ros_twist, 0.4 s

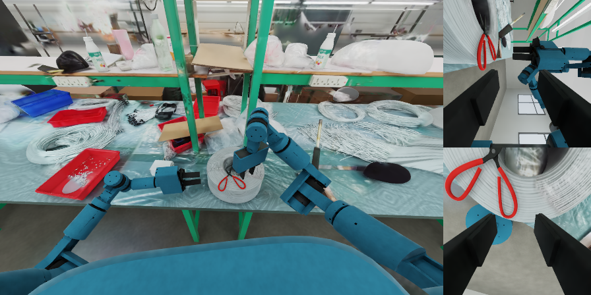R 460 -164 220, 2 1 -100, 41 -91 0, 42. L 452 55 226, 2 -100 0, 0 0 100, 43. Base. Head -6 43. Camera 59 -8 766, 73 -8 -68, -10 -99 0

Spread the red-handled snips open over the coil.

right_twist: {linear: {x: -0.014, y: 0.002, z: 0.049}, angular: {x: 0.00, y: 0.00, z: 0.00}}
right_gripper: {position: 0.043}
left_twist: {linear: {x: 0.000, y: 0.000, z: 0.000}, angular: {x: 0.00, y: 0.00, z: 0.00}}
left_gripper: {position: 0.043}
cmd_vel: {linear: {x: 0.000, y: 0.000}, angular: {z: 0.000}}
head: {pan: 0.00, tilt: 0.00}
